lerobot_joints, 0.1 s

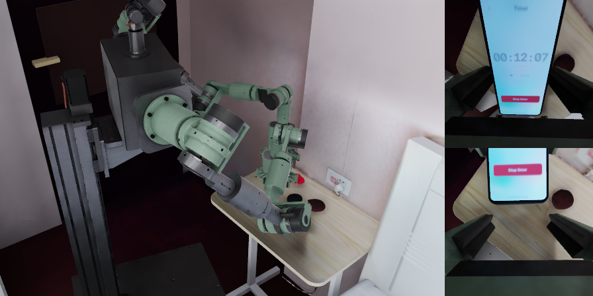R joints 135 -94 -119 -80 30 89 -4, 508 2 151, 21 33 -92, 83 -56 -1, 75. L joints 36 107 -52 -60 -27 103 -117, 560 86 157, 1 2 -100, 84 -55 -1, 74. Torso joints 688. Base. Camera -177 -1266 1290, 29 77 -56, 94 -35 0
{"right_j1.pos": 135.0, "right_j2.pos": -94.1, "right_j3.pos": -118.9, "right_j4.pos": -79.6, "right_j5.pos": 29.9, "right_j6.pos": 89.5, "right_j7.pos": -3.8, "right_grip.pos": 100, "left_j1.pos": 35.8, "left_j2.pos": 107.0, "left_j3.pos": -52.2, "left_j4.pos": -60.1, "left_j5.pos": -27.4, "left_j6.pos": 103.2, "left_j7.pos": -116.9, "left_grip.pos": 99, "t1.pos": 687.9, "forward.pos": 0.0, "left.pos": 0.0, "turn_left.pos": 0.0}

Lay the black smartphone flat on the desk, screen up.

{"right_j1.pos": 135.8, "right_j2.pos": -94.7, "right_j3.pos": -118.9, "right_j4.pos": -78.0, "right_j5.pos": 29.9, "right_j6.pos": 88.9, "right_j7.pos": -3.9, "right_grip.pos": 100, "left_j1.pos": 35.8, "left_j2.pos": 107.0, "left_j3.pos": -52.2, "left_j4.pos": -60.1, "left_j5.pos": -27.4, "left_j6.pos": 103.2, "left_j7.pos": -116.9, "left_grip.pos": 80, "t1.pos": 687.9, "forward.pos": 0.0, "left.pos": 0.0, "turn_left.pos": 0.0}
